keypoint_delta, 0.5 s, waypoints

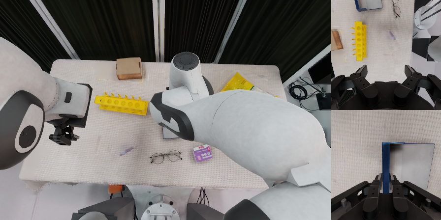R 73 761 308, 3 100 1, 8 1 -100, 16. L -233 523 160, 1 100 3, -6 4 -100, 85. Camera 834, 2 94 35, 100 -2 0

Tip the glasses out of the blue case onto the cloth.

R505520503495500482493499515
